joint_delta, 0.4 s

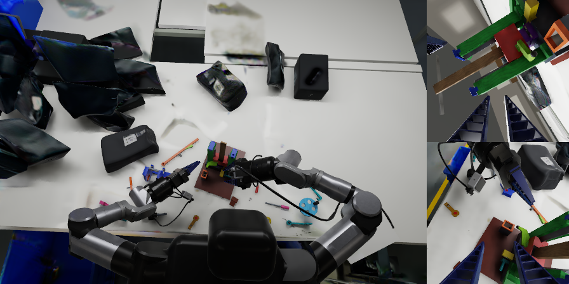R joints -74 -71 68 -113 62 -41 29, 345 -12 214, -1 77 -64, 97 17 18, 44. L joints -33 74 -71 -110 -114 34 38, 407 111 176, 62 -77 -11, 30 37 -88, 24. Camera 55 48 1298, 38 0 -93, 4 -100 2

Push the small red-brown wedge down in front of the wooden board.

R370607614485696406625502 L500500500500500500500501
